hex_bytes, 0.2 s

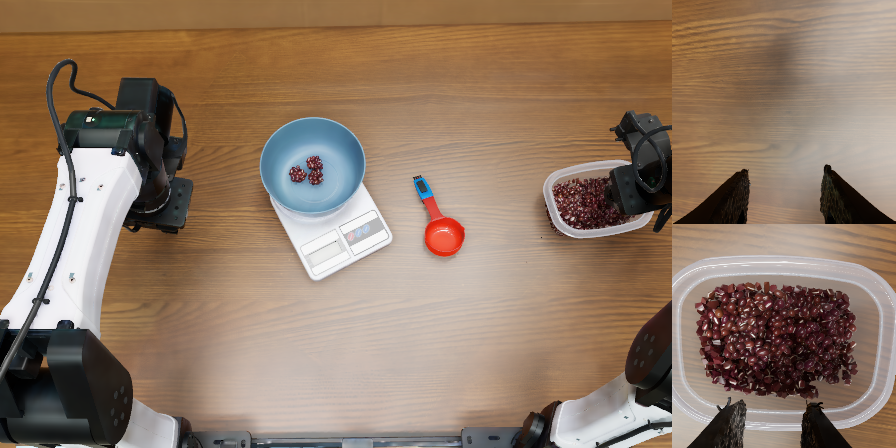R 402 773 320, -4 97 23, 98 -1 22, 23. L -268 735 273, -21 98 2, 97 21 -11, 33. Camera 904, -2 94 34, 100 2 0

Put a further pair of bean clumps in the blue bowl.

88980A84A7BF8777EFBF4800800800800800800A4F
